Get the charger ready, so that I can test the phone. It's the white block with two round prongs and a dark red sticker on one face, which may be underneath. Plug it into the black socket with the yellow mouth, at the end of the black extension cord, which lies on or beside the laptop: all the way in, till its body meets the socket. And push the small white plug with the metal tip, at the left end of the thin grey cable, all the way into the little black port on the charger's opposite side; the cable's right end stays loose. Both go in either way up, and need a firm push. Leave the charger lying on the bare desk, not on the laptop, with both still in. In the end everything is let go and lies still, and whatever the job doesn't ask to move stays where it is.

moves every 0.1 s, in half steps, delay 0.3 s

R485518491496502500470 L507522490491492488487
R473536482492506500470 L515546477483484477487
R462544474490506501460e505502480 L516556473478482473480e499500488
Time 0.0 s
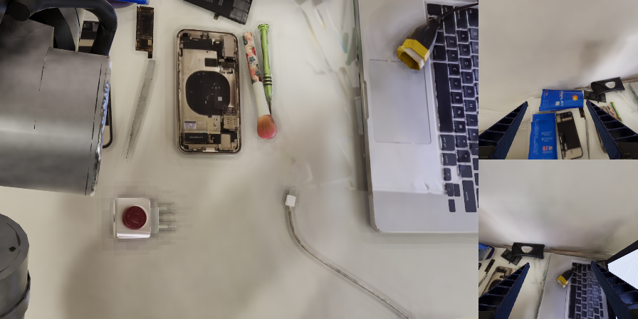C569 R602621338482559579598502521104e619616233 L495621331507558581600499492104e491616224

R462544472490506501469e519500483 L516556471478480473486e483498487
R464544470490504499482 L516554469479482475489
R464542470490504499495 L518552469479480475495
R464542468490506501500e507500486 L518546471479478477500
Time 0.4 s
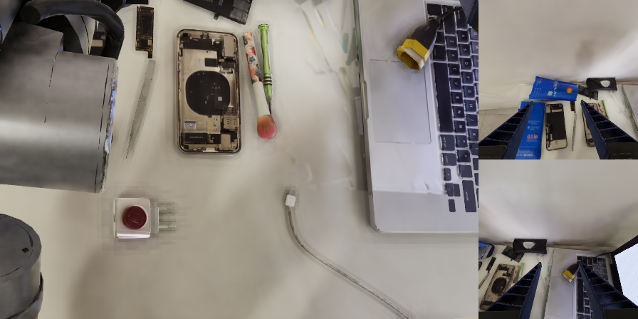C569 R597628334486563576599503516057e618616231 L498629327509566575598482505081e493617223

R466542466490506501500e519498489 L516546469479478477500e485498491
R470540464492504496500 L516544467479478477500e473498490
R468540462492506498500 L514544463479478481500
R466540460490506501500e509498489 L518538465479476479500
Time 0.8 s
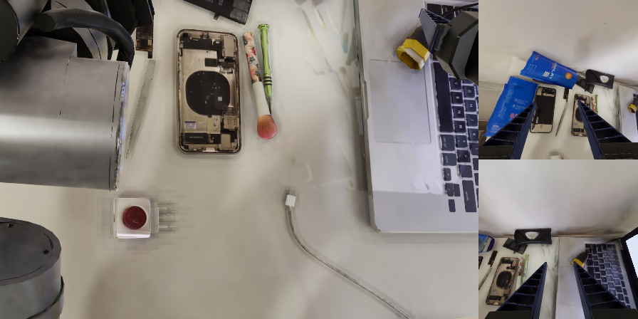C569 R590637328490569572599504510045e617616227 L502640320511576564589464527074e496617221

R468538460490506501500e524498499 L518538465477476479500e496500496
R472534462492504498500 L514536463477474481500e482498495
R470534458492504498500 L514534461477476483500
R471536454492506498500e508498494 L516530461477476483500
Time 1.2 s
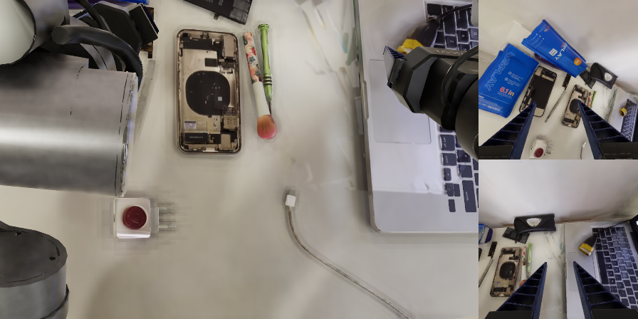C569 R584645320495573568600504504045e618616224 L506649313513584553576457549074e496617219

R471534454492504500500e518498503 L514528463479472485500e498500494
R474530457494502498500 L514526461479472487500e488498493
R473530455494506498500 L516524457477476487500
R473532451492506498500e504500502 L516520459477472487500
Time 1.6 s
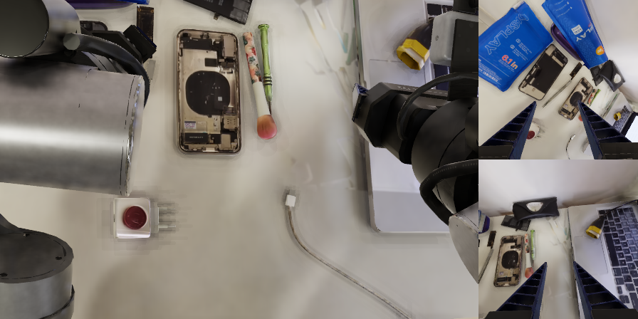C569 R579651312497576565600504500045e618616222 L508654306514589543561458567074e497617219

R473532451492504500500e513500509 L514518459477470489500e498500498
R475528455494502498500 L514516459477472489500e486498499
R477528451492504498500 L514514457477474491500
R475528449492506498500 L516510457475472491500
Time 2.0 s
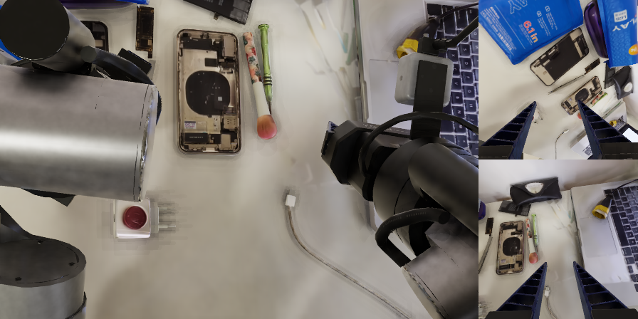C569 R573658302501580561600503495045e618616220 L512659296515594529537467587074e497617218

R484516469e509500516 L509506475486484495500e464496502
R484518467496502500500e513500519 L503506476488486499500
R493510484 L507504482490486497500
R495506490e507500514 L502502494e468494504
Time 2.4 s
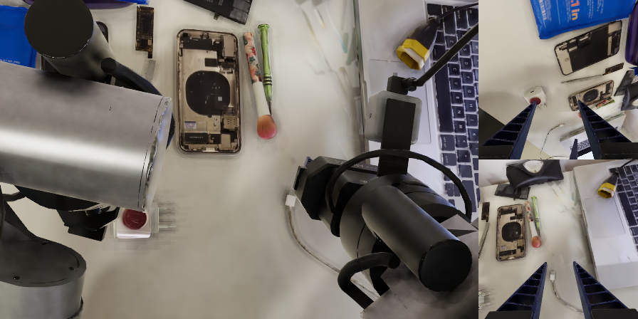C569 R569663292504583556600502491045e617616219 L514662289516597518520479596074e493617218

Re511500525 Le476496503
R493508484498500498500 L503500486492492500500
R491508484e501500510 L505500486492490498500e482496503
R494504492e507500522 L502500496e490498499
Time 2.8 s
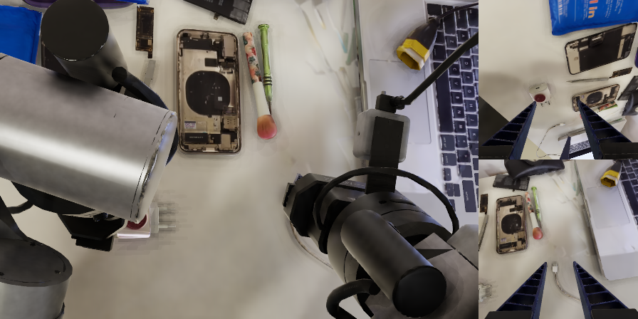C569 R568664290504583556600502490045e619616222 L515662286517598515513483598074e487616218

R495506488500502500500 L503500488494492500500
R495506488 L503500488494492500500
R496504492 L502500496
hold
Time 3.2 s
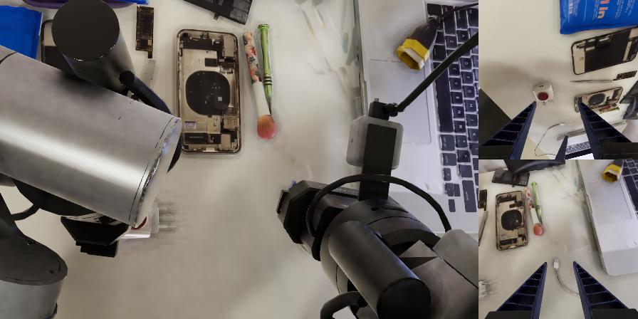C569 R567666288505583555599501489045e620616225 L515662284516598510505489599074e484615219

hold
hold
R494516492490494501485 L505520488494492498493
R487530489482490499485 L511538477486484497493
R492522498488492499492 L511534477488488497500e486496497
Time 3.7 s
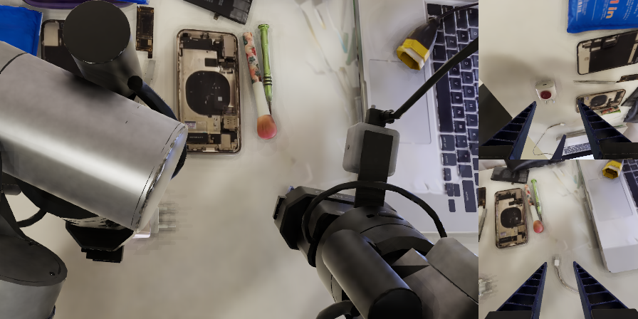C569 R567666287505583555599501489045e620616225 L516662283516598510505489599074e483615219

R498516504 L507528486492492498500e470492500
R500516504 L503530488492494500500
R502516504498500500500 L507526490494494498500
R502514504e509498520 L506520492496496498500e476492503
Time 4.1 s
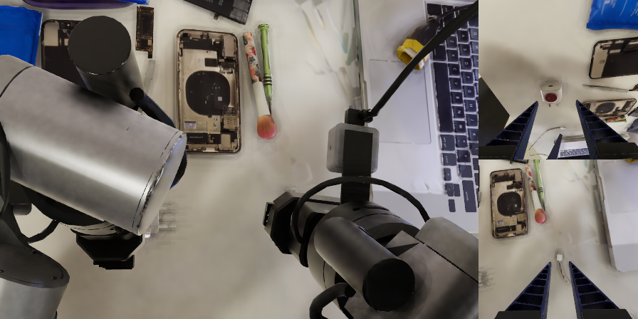C569 R564671285502588547600500495031e619616227 L517669280517598504496497600067e482615218

R502512506e511498523 L502518494e464488508
R500510506 L498514498
R500510504 L502512498
R502508504 L502512500
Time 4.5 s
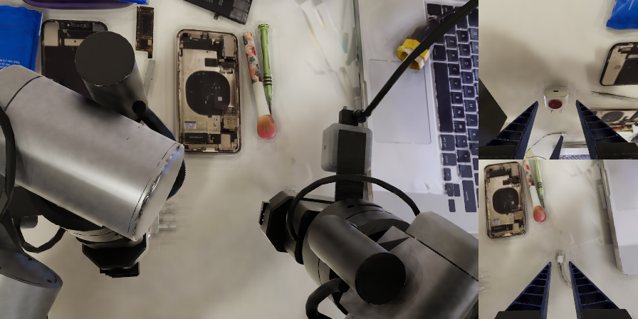C569 R565674286502588547600500494031e620616228 L518673278518598502493499600067e479614218

R502508504 L500514498e476490509
R502508504 L502514498e473488510
R502506504e509498518 L498510498
R502504502e509498518
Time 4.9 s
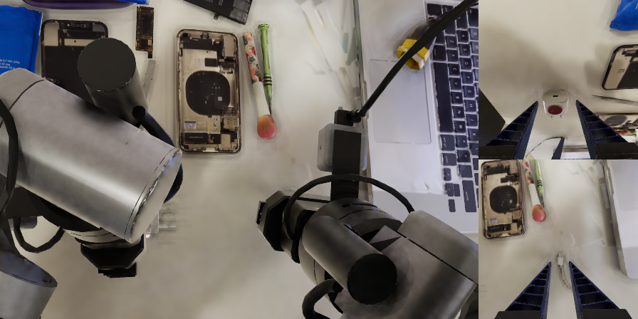C569 R564676286502588547600500495031e620616230 L519676278518598502493500600067e477613219

hold
hold
hold
hold
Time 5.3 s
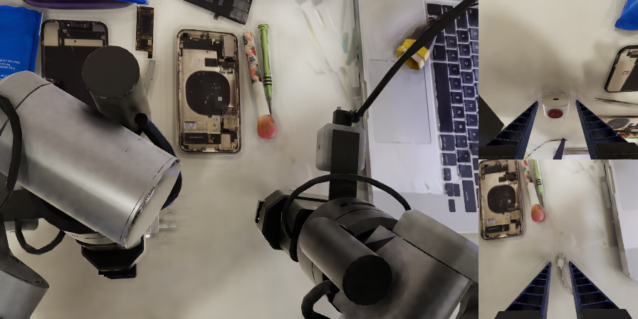C569 R564677286502588547600500495031e621616231 L519677278518598502493500600067e474612219

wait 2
R500502502
R500506500
R500508500
R500508500
R500500500
R500500500
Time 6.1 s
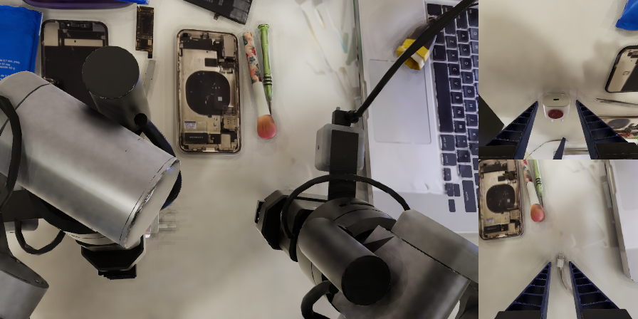C569 R564677286502588547600500495031e621616231 L519677278518598501493500600067e474612219

hold
hold
hold
R500500500500500500469 L500500500500500500460
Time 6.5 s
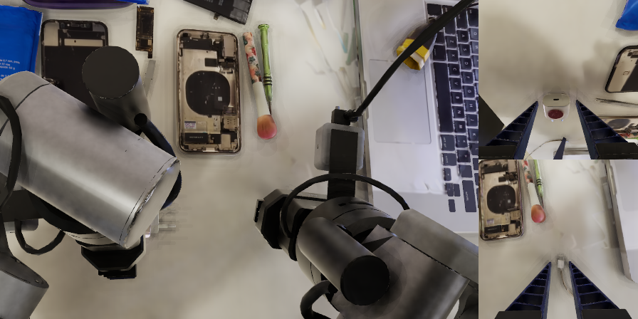C569 R564677287502588547600500495031e621616232 L519677278518598501493500600067e474612219

R500498500500500500469 L500500500500500500460
R498498500500500502483 L500500500500500500460
R498498500500500502490 L500500500500500502460e492496506
R500498500502500500490 L500500500500500502460e492496504
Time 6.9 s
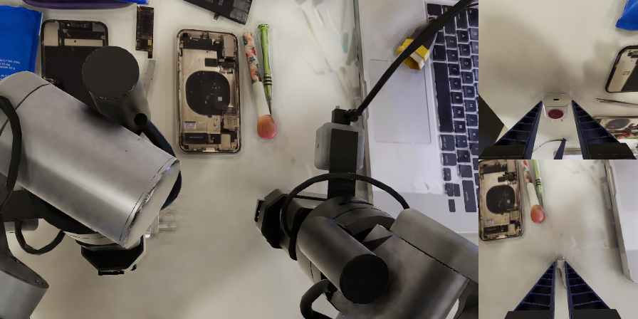C569 R565677287502588547600500495013e621616232 L519677278518598501493500600047e474612219

R502500500502500500490 L500500500500500500460
hold
hold
hold
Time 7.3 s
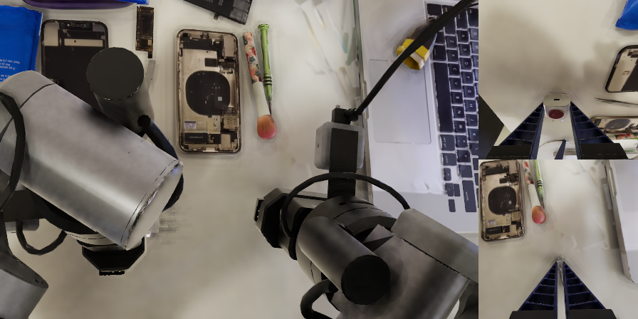C569 R564677287502588547600501495010e621616231 L519677278518598501494500600042e473611220

hold
R500466500498502506490 L504458502498488492490
R500432500497504512490 L506418504493476484490
R500430506497506516490 L511440517493472482490
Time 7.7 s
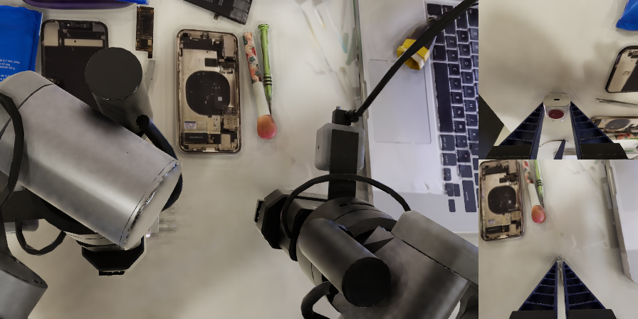C569 R564677287502588547600501495010e622616231 L519677278518598501493500600042e473611220

R504444508495508520490 L519478521493470482490e488494509
R506460508493510522490 L521494517491468480490e484492507
R507470510493510522490 L517498517489470483490
R507474510495510524490 L519500517487470483490
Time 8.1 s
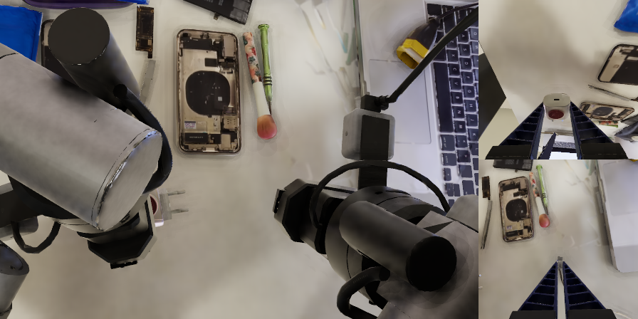C569 R564664286493590544599512491010e624615231 L522666279530595500473509596042e473611221

R509474510495510524490e540490494 L523498517485470481490
R510474507493510524490e540488496 L521498515485470481490e498500504
R509472514495508524490 L521498515485470481490e494498502
R509474512495510524490 L519498513483472483490
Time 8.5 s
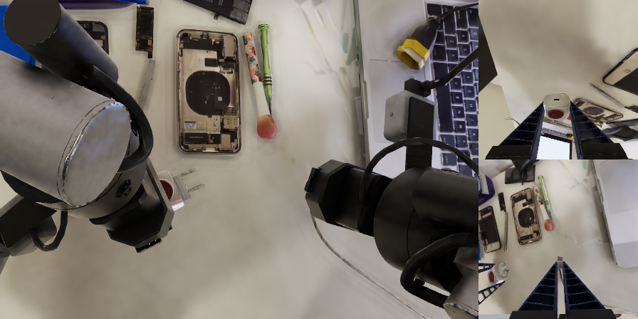C569 R565659287480589540594529483010e630614228 L526666282543590499455523586042e474611221

R511476511493510522490 L523496517483472481490
R511476511493510524490 L525494517481474481490
R513476513495512524490 L525494517479474483490
R513476509493510522490 L525492517479474483490e503500512
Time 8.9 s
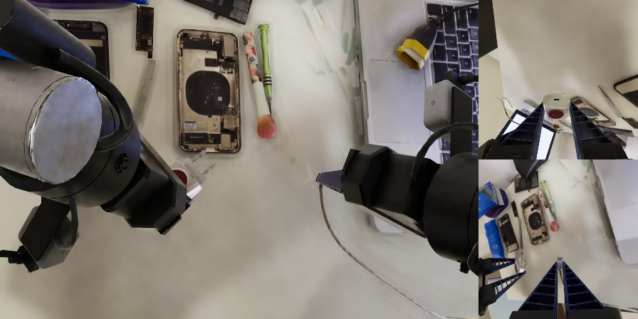C569 R565654288467587537587543477010e636612226 L530666285553584498443538573042e475612222

R511476509493510522490 L525490515479474481490e498498508
R511476513495510522490 L523490515479476483490
R511476509495510524490 L525486517477478481490
R513478511493510524490 L527482518477478481490
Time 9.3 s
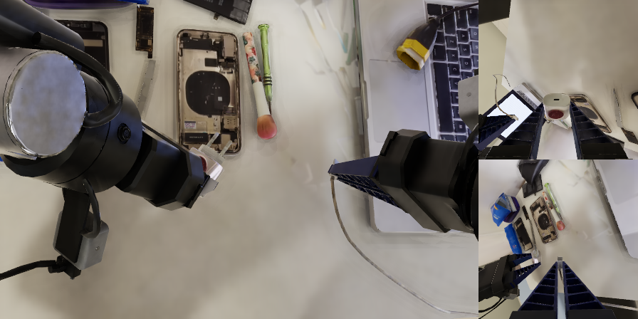C569 R566649290454581535576557469010e640610221 L536664288565576497437556553042e478613224

R515480511493510522490 L525482519475476483490
R513478511493510522490 L527478516475478481490e497498516
R513478509493510522490 L527478516475480481490e493496518
R511480511493512522490 L525482515473484484490
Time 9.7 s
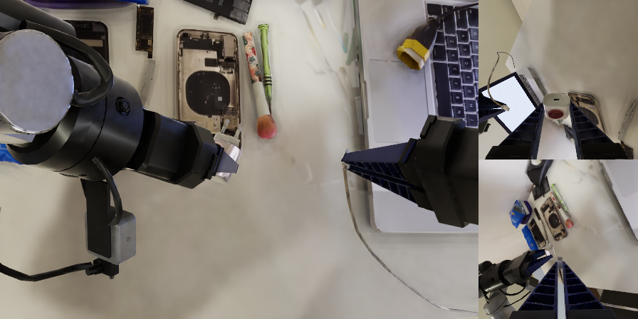C569 R567643291441573535562568461010e644608217 L541662291575567496437572531042e481614226

R509482510493510522490 L529478516471484482490
R503482510493510524490 L527476518471482484490
R501484510493510524490e483504479 L527476518473482484490
R496486508493510522490 L527472516471486482490e497494520
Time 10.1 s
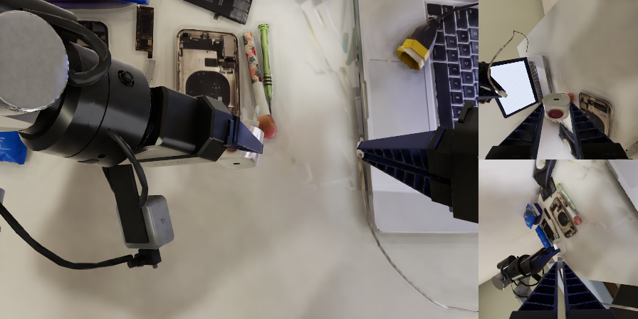C569 R568638292430562535544576453010e644606212 L548657294584553495447585502042e482614230

R494488508493512522490 L527472516469488482490e493492526
R490490507493510524490 L525476517471488486490
R488492507491510525490 L527474516469488484490
R488492507491510525490 L527470520469488482490
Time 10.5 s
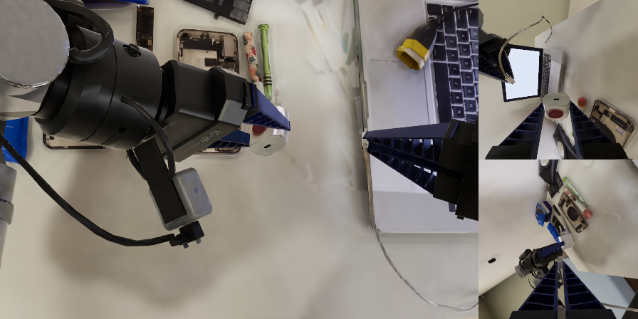C569 R567634294423552537529580448010e642607209 L553652297590542495457588480042e484613234

R486492507493510524490 L527470520469490482490
R486494507493510522490 L525472517471492484490e497492524
R488494505493508518490 L519476515475494487490e489490523
R490496503495506514490e502498494 L515486509481498491490
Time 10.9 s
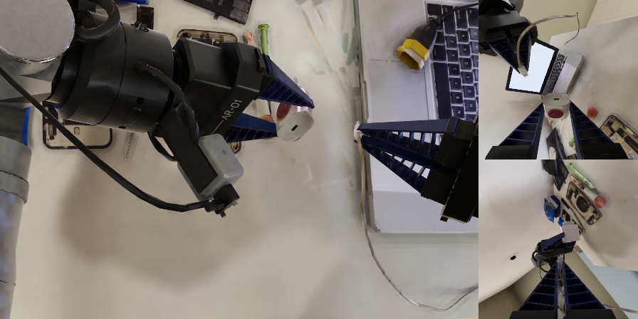C569 R564632294417539540510581442010e638608206 L558647300595530494471585456042e486613238

R494498502498502508490e514494499 L510490505490498495490
R496502498498502506490 L508490506492498494490
R494498502498502508490 L508488508490498495490
R494498500496502508490 L508486508490498495490e489492511
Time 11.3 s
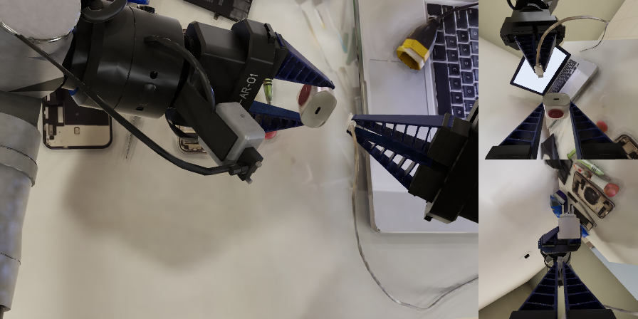C569 R562630295415530543497579439010e635608204 L562643303598520494480578441042e486611242

R494498502498502508490 L508488506492498494490e486492509
R492496502498504508490e510496499 L506496504492498496490
R494498500496504506490e514494499 L508490506492498494490
R496502496498500504490 L508488506492498494490
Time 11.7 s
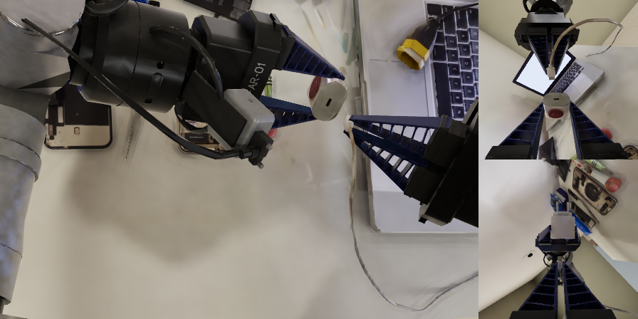C569 R561630296414527544492578438010e635608203 L564641304598516494484575435042e486611244

L504492504
L502496502e492496504
L500496502e492496504
hold
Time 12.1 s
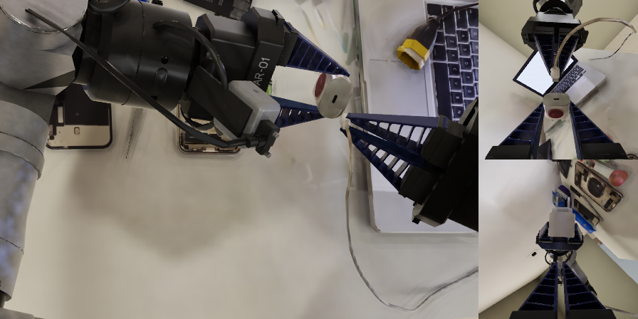C569 R560630296414523545488577437010e636607203 L565640305599514494486571431042e486610245

hold
hold
hold
hold
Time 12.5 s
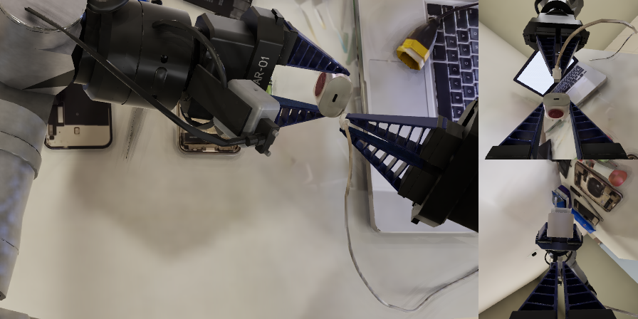C569 R560630296414523545488577437010e636608203 L565639305599513495487571431042e485610245

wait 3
R501508512496502500490
R503516522492502500490
R505518524492502500490
R505518520
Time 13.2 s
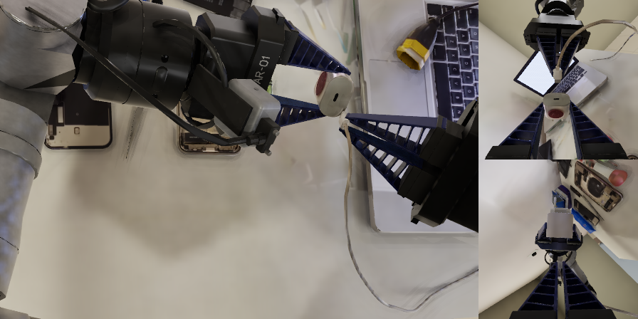C569 R560630296414523545488576437010e636608203 L565639305599513495487571431042e485610245

R507518516
R507514516e513500517
R505514516e515498517
R505516512
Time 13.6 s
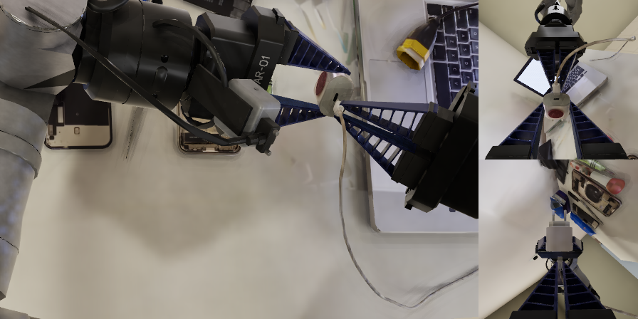C569 R560633300414525545487574434010e636609208 L565639305599513495487571431042e485610245

R505512510
R505510510 L504496498
R507512512 L504496498
R507514512 L504496496
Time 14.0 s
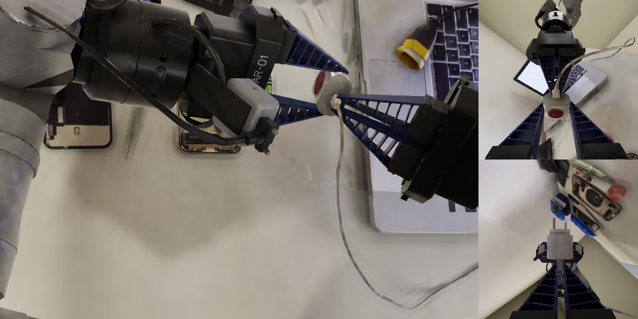C569 R561635302414524544487574434010e638609211 L565640305599514495487571431042e485610245

R507512510 L502498498
R507514512 L504496496
R509516516 L504494496
R509514514 L506492494
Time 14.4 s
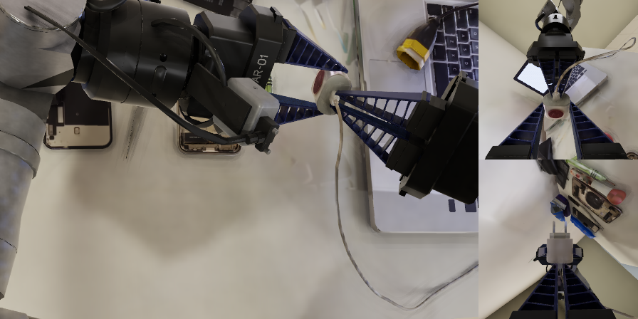C569 R561636304413524544487573433010e637610212 L564640306599514495487571431042e485610245

R511512509 L506492492
R511510509498504496491 L507490490
R511510509498504496491 L507490490
R511510509 L508490492
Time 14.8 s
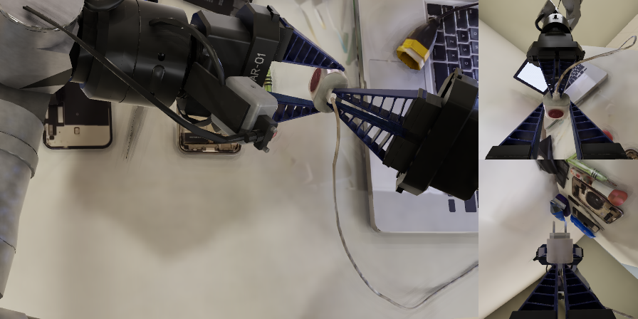C569 R560637304413523543487573433010e637610213 L564641306599515496487571431042e485610245

R511512509 L508490492
R511512509 L508490492
R511510509 L507490490
R510506503 L507490490
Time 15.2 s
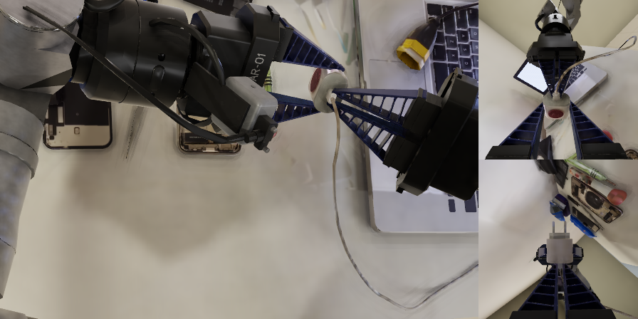C569 R560637304413524543487573433010e637610213 L564640306599515496487571431042e485610245

R508500498 L508490492
R508496494 L506492492
R505494490 L506494494
R504496494 L504498496
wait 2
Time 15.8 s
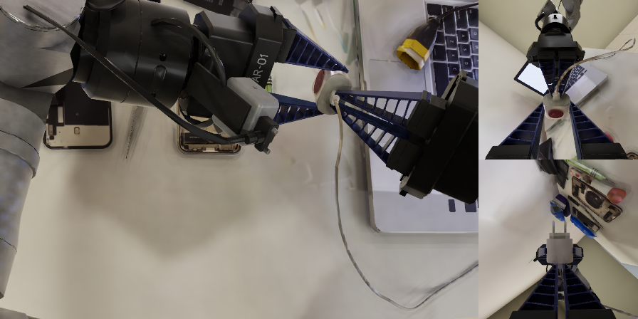C569 R561636303414525544487573433010e638610212 L565639305599513495487571431042e485610245

hold
R502502498500500500521
R500502498500500500521
R500502500500500500515
hold
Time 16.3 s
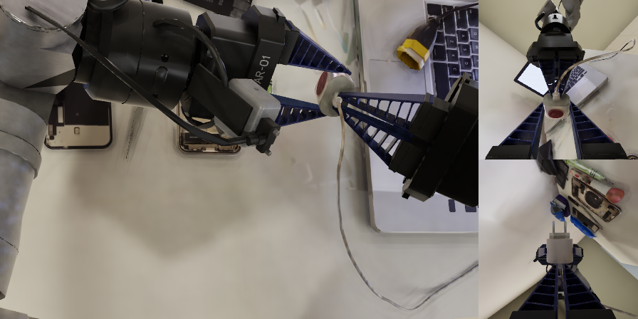C569 R561635303414525545487573433014e638609211 L565639305599513494487571431042e485610245

hold
hold
hold
R530496494500500494507
